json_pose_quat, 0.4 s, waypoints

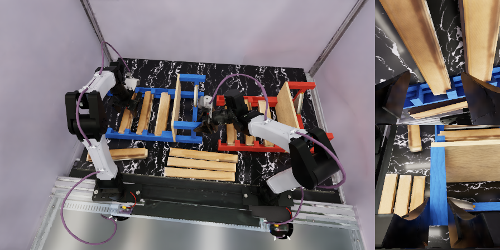R 246 -16 144, 4 93 -36, 100 -5 -1, 23. L 364 314 65, 13 -11 -99, -30 -95 7, 80. Camera -193 -1 899, 51 3 -86, 3 -100 -1
{"right": {"position": [0.246, -0.016, 0.144], "rotation": [0.396, -0.599, -0.565, -0.407], "gripper": 0.023}, "left": {"position": [0.364, 0.314, 0.065], "rotation": [0.044, 0.985, -0.151, 0.070], "gripper": 0.080}}

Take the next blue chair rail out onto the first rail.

{"right": {"rotation": [0.396, -0.598, -0.565, -0.407], "gripper": 0.000}, "left": {"position": [0.394, 0.325, 0.057], "rotation": [-0.002, 0.996, -0.026, 0.082], "gripper": 0.081}}
